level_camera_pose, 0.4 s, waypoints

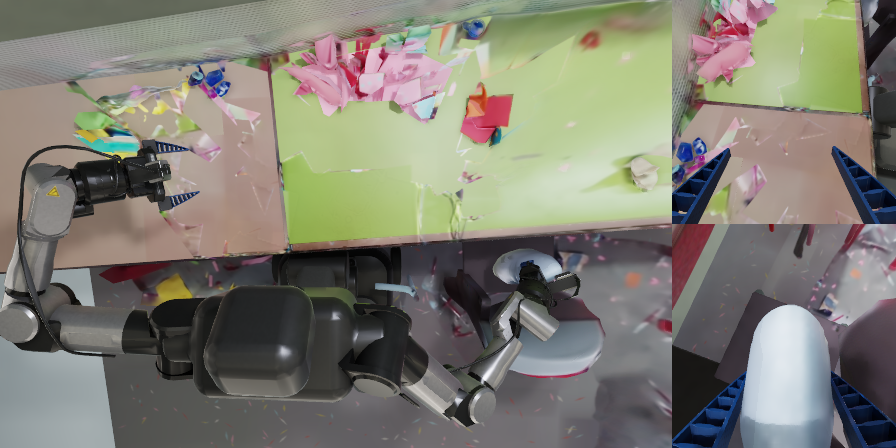R 482 1214 -263, 43 88 20, 45 -1 -89, 71. L -463 876 39, 62 77 16, 21 3 -98, 100. Camera 1168, -12 99 -9, 99 12 0
R621803184543588520545499411071 L384719260562577516521503402100

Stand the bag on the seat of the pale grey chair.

R618827186542589518540499409031 L384719260562577516521503402101
